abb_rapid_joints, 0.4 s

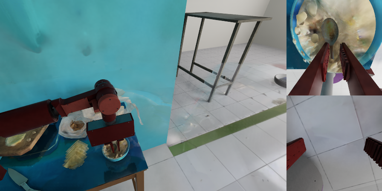R joints 117 -77 -88 -77 18 51 -7, 374 -380 -426, 23 3 -97, 1 -100 -3, 92. L joints -34 82 -8 -75 -82 95 -85, 664 118 59, 0 0 -100, 31 -95 0, 15. Base. Camera 322 0 567, 82 0 -57, -1 -100 -1
T_ROB_R: MoveAbsJ [117.2,-77.4,-88.1,-76.6,17.9,51.3,-7.4], vmax, fine, tool0;
T_ROB_R: g_MoveTo 92.0;
T_ROB_L: MoveAbsJ [-33.5,82.3,-7.7,-75.4,-82.1,95.1,-85.0], vmax, fine, tool0;
T_ROB_L: g_MoveTo 15.2;
Set_base [0.0,0.0,0.0];

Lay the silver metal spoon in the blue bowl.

T_ROB_L: MoveAbsJ [-38.8,81.1,-11.9,-78.6,-86.5,101.4,-87.3], vmax, fine, tool0;
T_ROB_L: g_MoveTo 15.1;
